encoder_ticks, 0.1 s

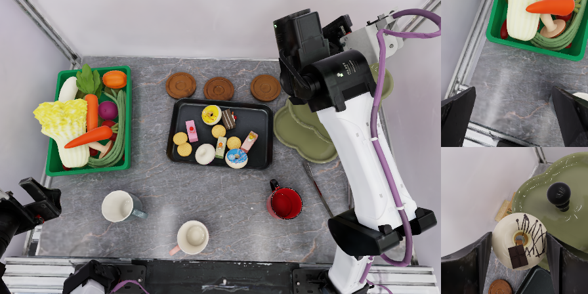R joints 24 124 142 -70 66 73, 497 -235 334, 61 -72 -34, -78 -48 -39, 65. L joints 40 42 52 -49 15 13, 195 420 222, 73 28 -62, 35 -94 -1, 92. Camera 150 2 766, 31 0 -95, 2 -100 0
2321,3459,3668,1250,2800,2880,65,2507,2531,2635,1488,2221,2193,92

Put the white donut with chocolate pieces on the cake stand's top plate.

2272,3429,3592,1307,2712,2869,54,2507,2531,2635,1488,2221,2193,92
